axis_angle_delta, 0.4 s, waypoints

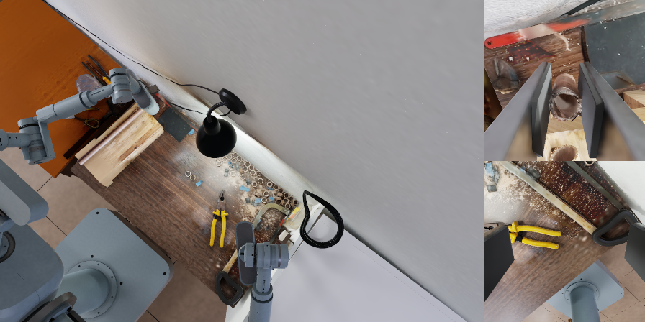R 385 -409 249, -1 1 -100, -69 -72 0, 88. L 579 197 68, 13 -4 -99, -27 -96 0, 19. Camera 395 -368 1382, 17 12 -98, 64 -77 2

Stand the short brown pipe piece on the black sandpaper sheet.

right position: 0.0 0.0 0.0; rotation: 0.29 0.73 -0.62 0.1
left position: 0.0 -3.7 0.0; rotation: -0.99 0.11 0.06 0.2; gripper: 1.2
